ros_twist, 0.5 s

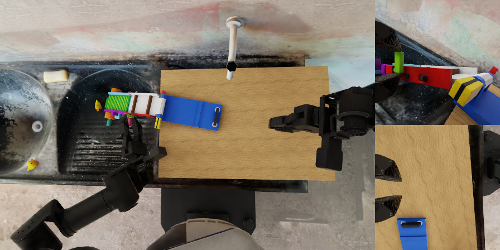R 361 -213 161, -5 41 -91, 18 90 39, 24. L 415 304 24, 93 27 -24, -9 -47 -88, 38. Camera 281 -5 890, 12 9 -99, 1 -100 -9

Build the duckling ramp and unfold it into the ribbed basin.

right_twist: {linear: {x: 0.000, y: 0.000, z: 0.000}, angular: {x: 0.00, y: 0.00, z: 0.00}}
right_gripper: {position: 0.024}
left_twist: {linear: {x: 0.000, y: 0.002, z: -0.002}, angular: {x: 0.00, y: 0.00, z: 0.00}}
left_gripper: {position: 0.000}
